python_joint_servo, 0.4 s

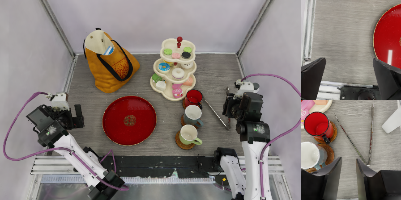R joints -7 37 51 -49 -1 -1, 211 -321 233, 82 -6 -57, -8 -100 0, 25. L joints 49 38 52 -63 32 32, 162 380 213, 76 7 -64, 9 -100 0, 86. Camera -176 13 961, 50 2 -87, 1 -100 -2
right.servo_j([-0.116, 0.639, 0.883, -0.852, -0.026, -0.010])
right.gripper.move(0.025)
left.servo_j([0.854, 0.658, 0.903, -1.096, 0.557, 0.551])
left.gripper.move(0.086)

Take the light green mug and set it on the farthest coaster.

right.servo_j([-0.119, 0.653, 0.900, -0.864, -0.023, -0.007])
right.gripper.move(0.026)
